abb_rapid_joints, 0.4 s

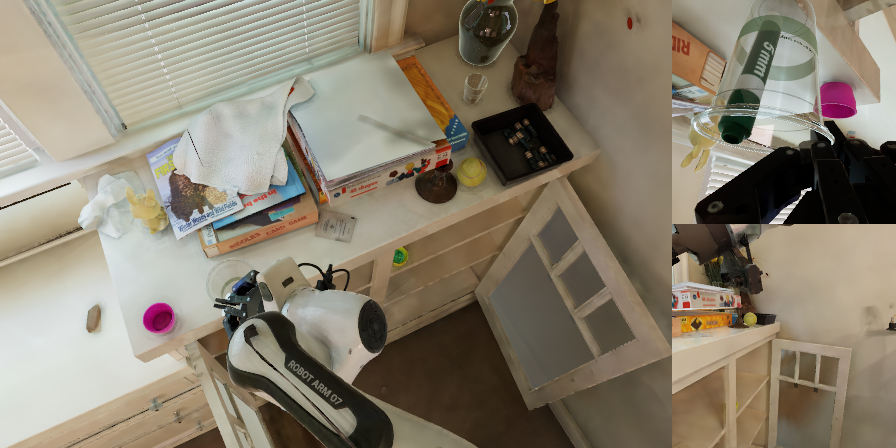R joints 27 21 4 -105 74 163 -103, 674 397 114, 47 63 -62, -87 46 -19, 6. Camera 353 269 979, 44 -11 -89, -25 -97 -1
MoveAbsJ [26.9,21.0,3.9,-104.6,74.3,162.5,-103.2], vmax, fine, tool0;
g_MoveTo 6.4;

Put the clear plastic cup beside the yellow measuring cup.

MoveAbsJ [24.3,3.5,3.2,-127.0,93.1,166.0,-118.1], vmax, fine, tool0;
g_MoveTo 0.0;
